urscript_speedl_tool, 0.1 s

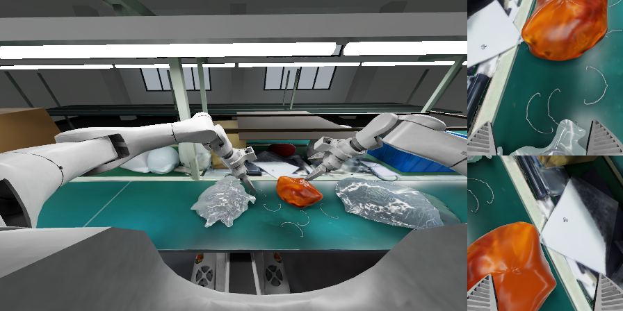R 384 398 553, -22 82 53, 44 -40 80, 119. L 85 458 534, 46 84 27, 20 20 -96, 119. Base. Camera 580, 0 49 87, 100 1 0

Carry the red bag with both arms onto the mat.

speedl(in_tool([-0.050, -0.026, -0.042, 0.22, 0.21, 0.12]), a=5) # right
rq_move(0) # right
speedl(in_tool([0.042, 0.000, 0.072, -0.10, -0.02, 0.05]), a=5) # left
rq_move(2) # left
set_base([0.000, 0.000, 0.01])
